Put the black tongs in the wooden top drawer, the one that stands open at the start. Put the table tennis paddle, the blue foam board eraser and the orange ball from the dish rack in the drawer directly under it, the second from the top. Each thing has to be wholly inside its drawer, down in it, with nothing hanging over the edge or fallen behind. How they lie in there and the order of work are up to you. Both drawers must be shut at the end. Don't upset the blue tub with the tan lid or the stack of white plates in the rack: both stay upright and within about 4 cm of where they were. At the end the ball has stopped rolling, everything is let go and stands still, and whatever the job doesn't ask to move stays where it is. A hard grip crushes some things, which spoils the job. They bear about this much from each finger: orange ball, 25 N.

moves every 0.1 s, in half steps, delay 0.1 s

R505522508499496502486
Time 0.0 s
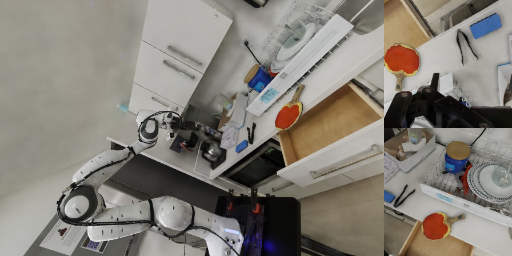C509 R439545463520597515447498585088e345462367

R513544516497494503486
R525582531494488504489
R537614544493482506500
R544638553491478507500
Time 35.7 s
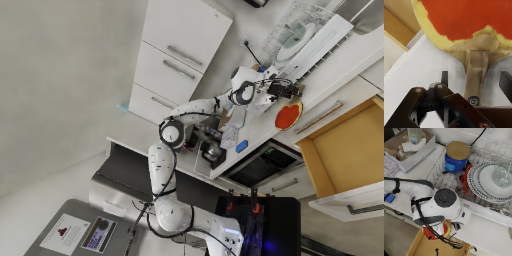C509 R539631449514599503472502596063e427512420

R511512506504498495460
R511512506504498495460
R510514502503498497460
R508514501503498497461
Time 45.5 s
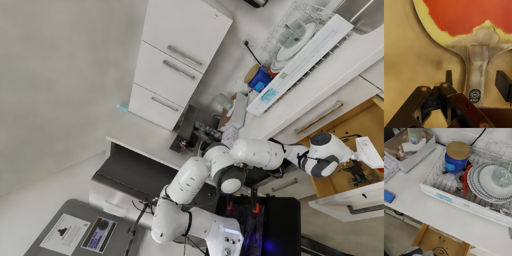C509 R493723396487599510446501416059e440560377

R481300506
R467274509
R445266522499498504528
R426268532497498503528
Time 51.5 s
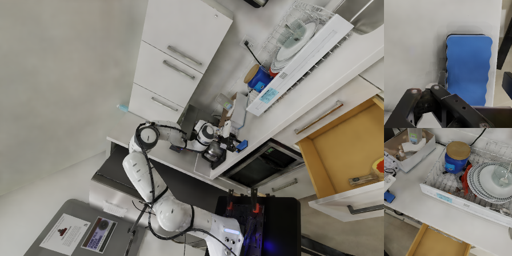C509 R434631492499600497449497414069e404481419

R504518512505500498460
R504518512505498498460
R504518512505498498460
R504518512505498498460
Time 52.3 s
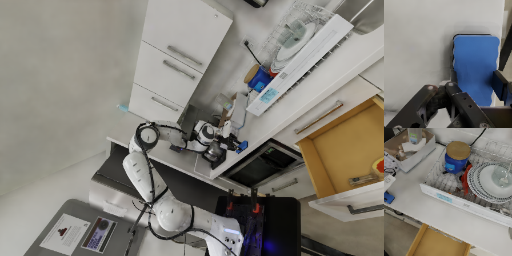C509 R434631493501600498449499414048e404481419

R501516509
R501516509
R501516509
R501516509
R501516509
R502516507
R503490510
R503464510
R507434498504504501490
R512404485502510501490
R524406441501522503490
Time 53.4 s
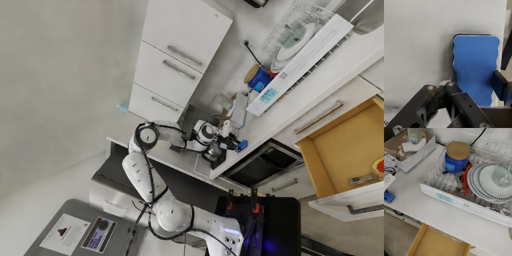C509 R435629494501600500448501415048e403480418

R531422394497532503490
R540450346495546502490
R545470316494556504490
R549484305497564503490
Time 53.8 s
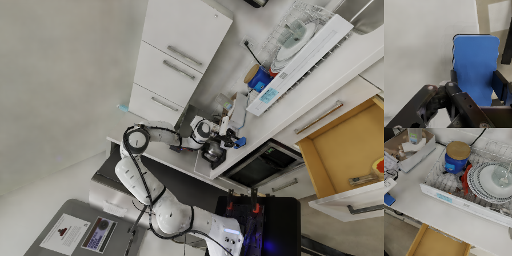C509 R442620482501600500433501426048e399474410

R552490308499570502490
R559508319500574500490
R563522329500576500490
R573548350501578498490
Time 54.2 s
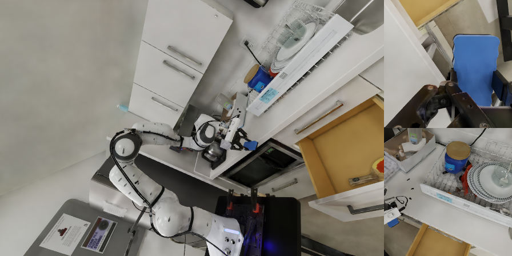C509 R453622453499600498411499454048e398470401

R580570370502578501490
R589602399502576501490
R598628421501576503490
R607650442501574503490
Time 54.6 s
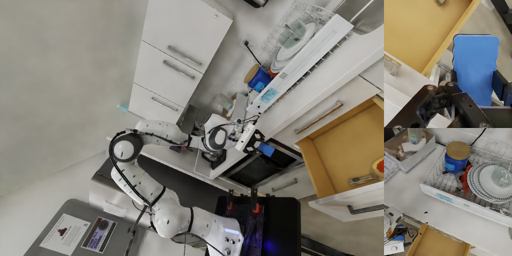C509 R464631431500600498400500492048e406474398

R615662453501572503490
R619670461503570503490
R621674462503568503490
R614680470502562501490
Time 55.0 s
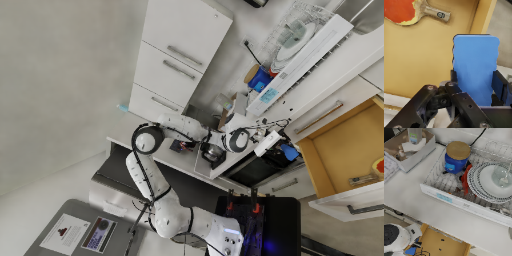C509 R478651421499600498404500529048e422490401

R609686476502554501490
R591696496502542501490
R578702510504532501490
R560698522504520500490e546706502
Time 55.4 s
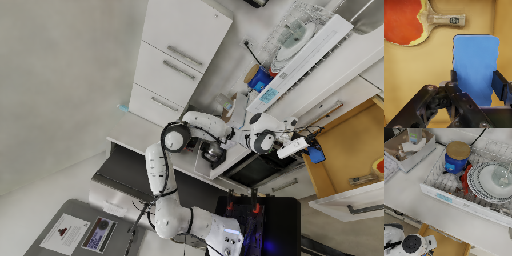C509 R491676415498600497415500552048e435514403

R550690527504512500490
R538670525504506500490
R530654522504504500490
R525630520
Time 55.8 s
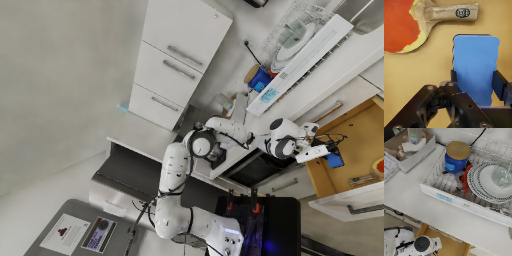C509 R496701417498600497418500557048e440538404

R522612517
R518592515
R514580514
R508566512504502506490
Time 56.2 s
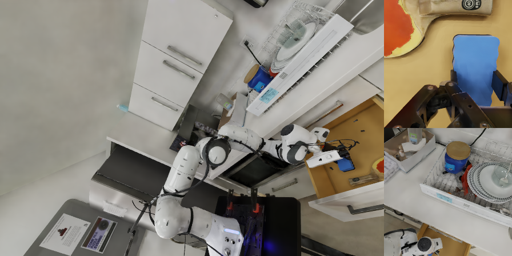C509 R497716418500600498418502557048e439555404

R507556509504502506490
R502538507504504506490
R498524506504504506490
R494514504504504508490
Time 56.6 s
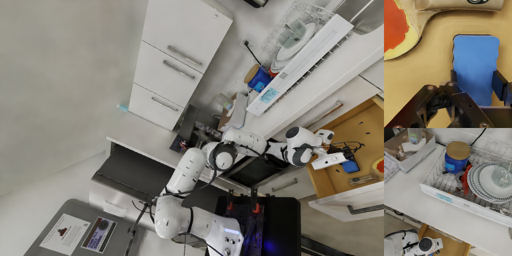C509 R498723418501600498418502557048e437563404

R492508504504504508490
R488506504504504508525
R486506503504504508525
R486506503504502508525
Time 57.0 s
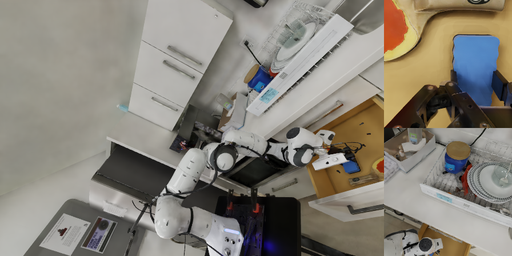C509 R498724418501600498418502557051e437564404

R486506503504502508518
R486506503504502508509
R488506504504502508500
R488504504504502508500
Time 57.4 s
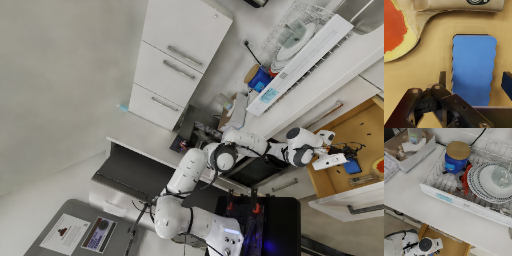C509 R498724418501600498418502557073e437564403

R490504503502502505500
R495502502
hold
hold
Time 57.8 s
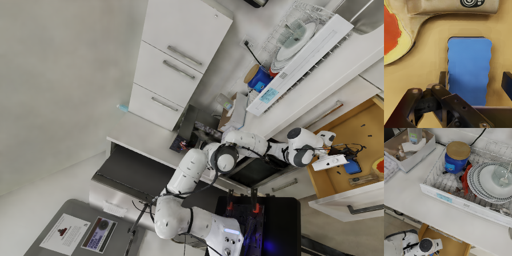C509 R496725418499600499418500558073e437564402

hold
hold
hold
hold
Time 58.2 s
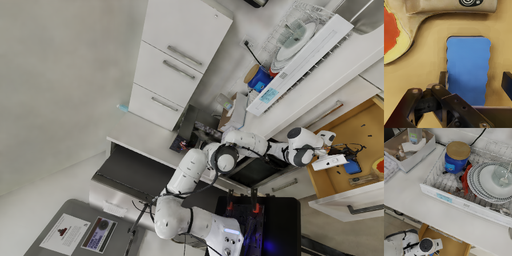C509 R496724418498600499419499558073e437564402

hold
R500476496
R498452495
R495402490
R490354486
R484310481
R474284478
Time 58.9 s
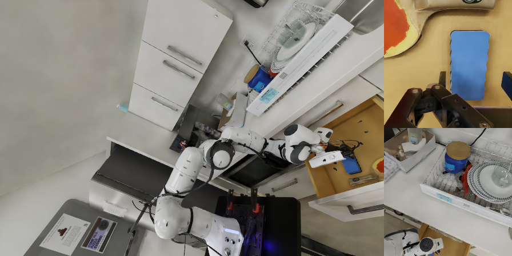C509 R499716419499600500419500558073e439555403

R462272477498498499482
R452270480498496499482
R444272484497496497485
R442274489495494496495
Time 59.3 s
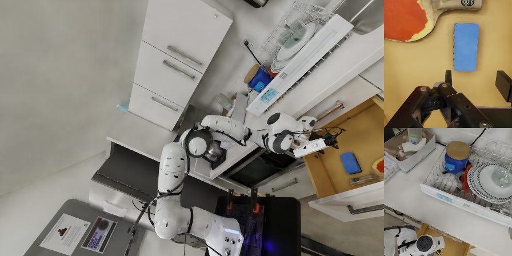C509 R501688418500600500418500558057e439529402

R441278493494494493500
R442280495492494493500
R441280497491496495500
R443282498491498495500
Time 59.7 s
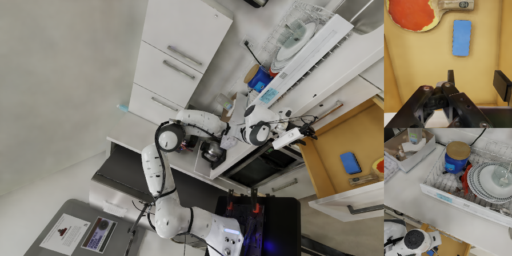C509 R499659420504600498416504554054e430503403

R449284506492498493500
R455288513493500491500
R467298532495500492500
R477306551495500492500
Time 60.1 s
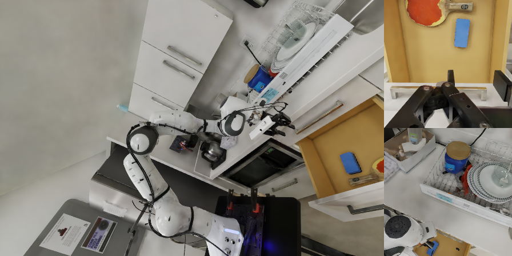C509 R497630423508600494414510550054e415483403

R497328578495498490500
R513348597495498490500
R535380618495500490500
R555404633495500490500
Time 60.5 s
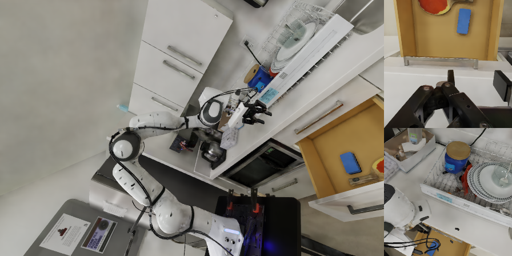C509 R498605436513599492413515547054e402473402

R570430644495500492500
R579450649495500492500
R582474646496500494500
R581490637498502495500
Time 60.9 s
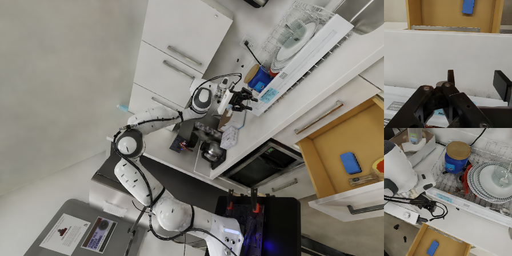C509 R506591456518598491413520545054e402475408

R580504630
R577508627
R575512626
R572514629
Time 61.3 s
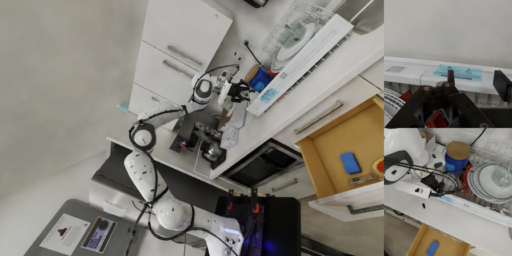C509 R516590473520597489413522543054e410485417

R563524617
R557534606
R544552576
R537566550
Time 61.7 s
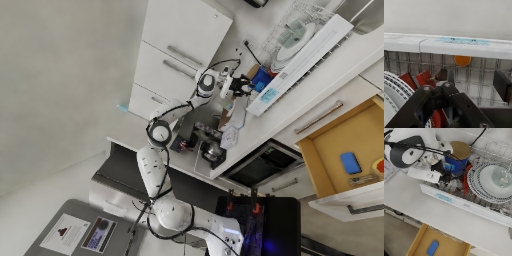C509 R525593487520597488413523543054e417499425

R527574529
R522576517
R517560513
R513546516507502498500
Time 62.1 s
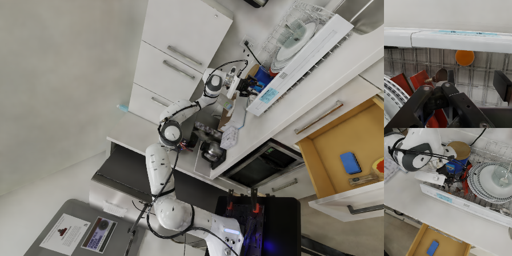C509 R528604489519597487413523543054e421509428

R511526521507502498500
R508512524508502496500
R506504524508502496500
R504500523508502496500
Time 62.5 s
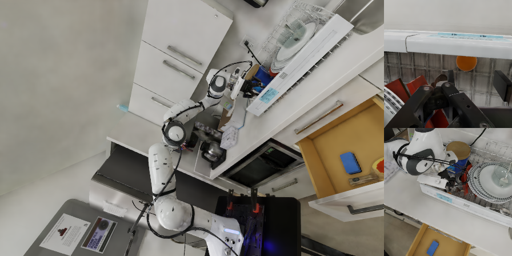C509 R529608488519597486413523544054e422513429

R504500523508502496500
R502502522507502498500
R502502518507502498500
R501504513
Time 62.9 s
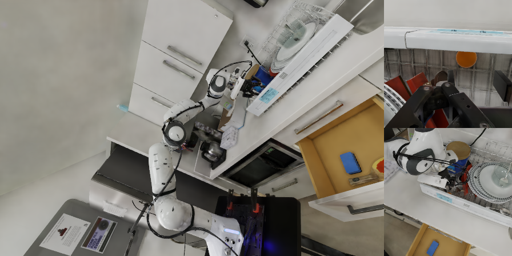C509 R530608489519597488413522544054e422513429

R501502509
hold
hold
hold
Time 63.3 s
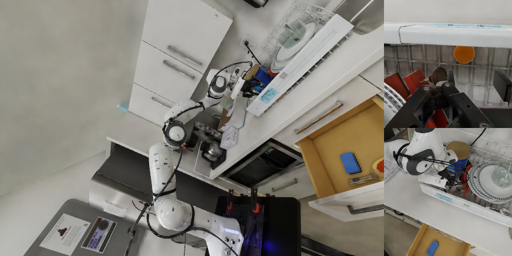C509 R530608491519598490414522545054e422514429

hold
hold
hold
hold
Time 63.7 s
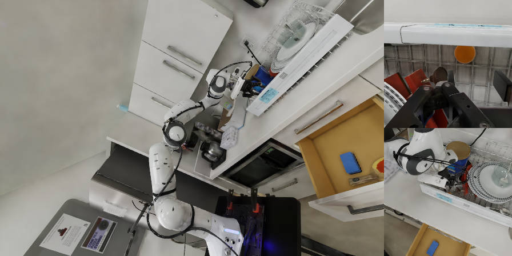C509 R530608491520597490414522545054e422514429

hold
R502518494
R503536491
R509556488
R510568489
R514574490
R518572492
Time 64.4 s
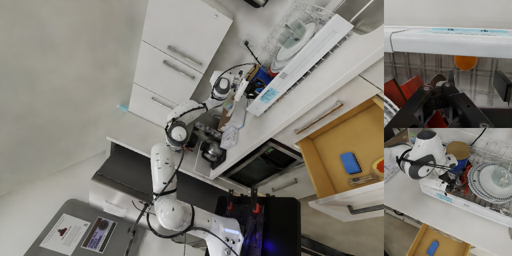C509 R530615489520597489414523545054e423517429

R519560494
R519552494
R518544496
R518540498
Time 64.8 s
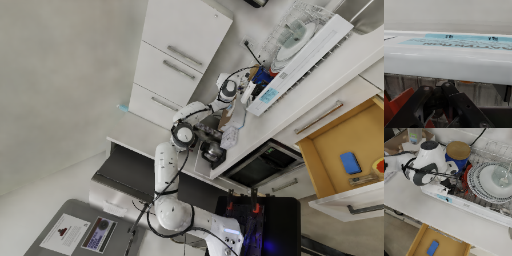C509 R532625488520597489414523545054e425523430

R515534499
R515532499
R513522500
R511512500
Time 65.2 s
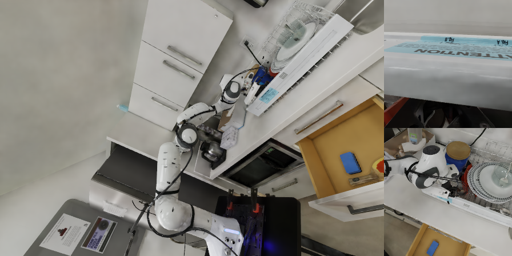C509 R533630488520597489414523545054e426528430

R509504499
R507500498
R507500498
R505500498
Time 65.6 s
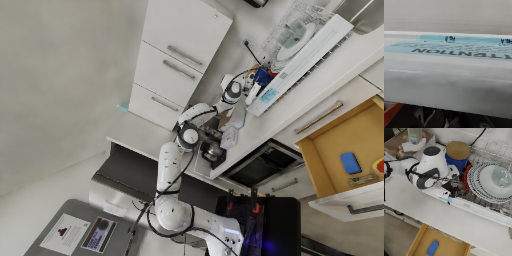C509 R533631488520597489414523546054e427530430

R505502498502498501486
R503502499500498500486
R499502502499498502488
R497502503
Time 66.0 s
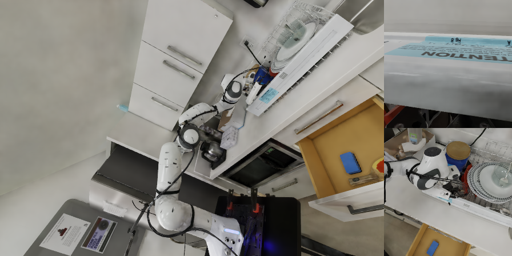C509 R534631487520597489414523546041e427530430

R497502503
R496502500
R496502499
R495502496
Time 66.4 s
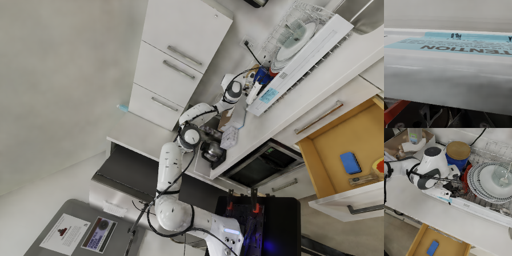C509 R535631488521597490414523545040e427531430

R495500496
R495500496
R495500496
R497500497
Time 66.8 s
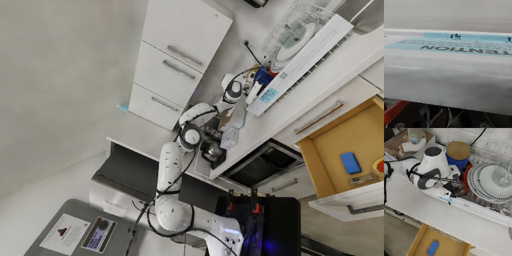C509 R534631488520597489414522545040e427531429

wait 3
R495480502
R490458505
R485430507
R478402509
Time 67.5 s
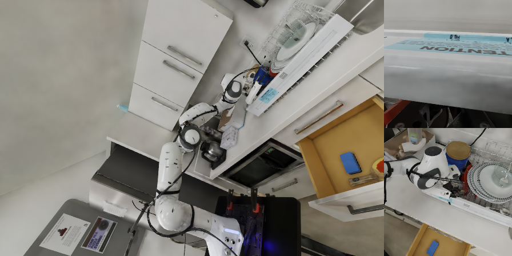C509 R534630488519598489414522545040e427530430

R472386507
R465380502
R460378498
R456376497
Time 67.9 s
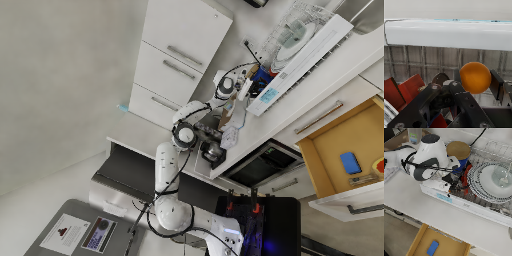C509 R533616491520597490414522545040e425523430

R457388490
R455400483
R459424478
R465444474
